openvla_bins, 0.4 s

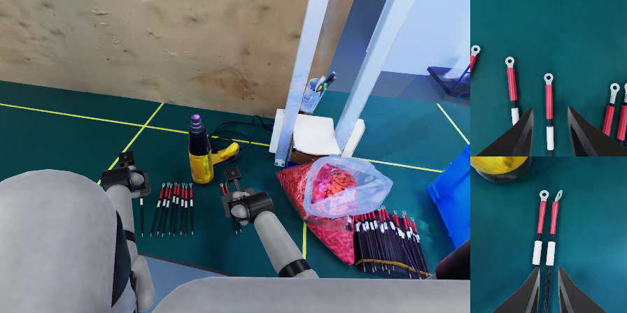R -8 148 781, -26 12 96, 93 -24 28, 17. L -330 108 789, -17 19 97, 96 -20 21, 31. Base. Camera 690, 2 -70 -71

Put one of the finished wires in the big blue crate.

132 131 128 129 129 128 46 128 128 128 128 128 128 92 128 128 128
